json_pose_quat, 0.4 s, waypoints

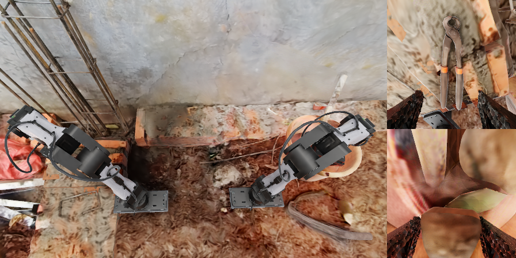R 116 -479 79, -8 3 -100, -34 -94 0, 70. L 168 489 118, -3 -6 -100, 88 -48 0, 66. Camera -177 32 948, 46 -2 -89, -4 -100 0
{"right": {"position": [0.116, -0.479, 0.079], "rotation": [0.007, -0.984, 0.175, 0.040], "gripper": 0.070}, "left": {"position": [0.168, 0.489, 0.118], "rotation": [0.019, 0.859, 0.511, -0.031], "gripper": 0.066}}

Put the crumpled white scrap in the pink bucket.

{"right": {"position": [0.125, -0.485, 0.121], "rotation": [0.001, -0.986, 0.167, 0.008]}, "left": {"rotation": [0.018, 0.859, 0.511, -0.032]}}
